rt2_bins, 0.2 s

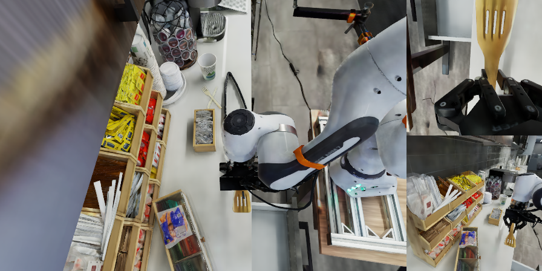R 396 94 122, -3 5 -100, 99 10 -3, 25. Camera 393 352 932, 17 -44 -88, -98 -14 -12

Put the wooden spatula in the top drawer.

0 120 141 126 127 128 127 255
